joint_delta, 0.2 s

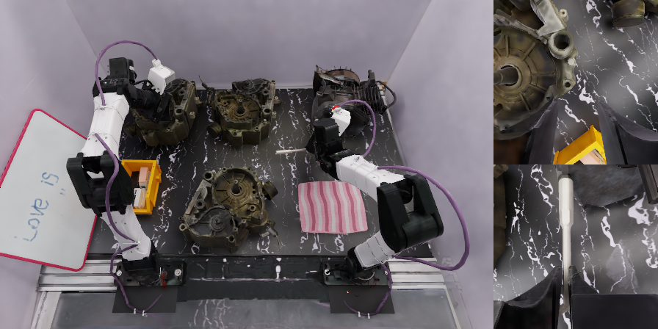R joints 19 88 48 5 20 34, 410 -208 110, 84 -8 -53, -26 -92 -28, 8. L joints 5 108 104 -54 28 37, 453 288 200, 52 -42 -74, -63 -77 0, 40. Camera -183 18 949, 51 0 -86, 0 -100 0

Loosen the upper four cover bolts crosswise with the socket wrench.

R520525544451546476492 L500500500500500500501
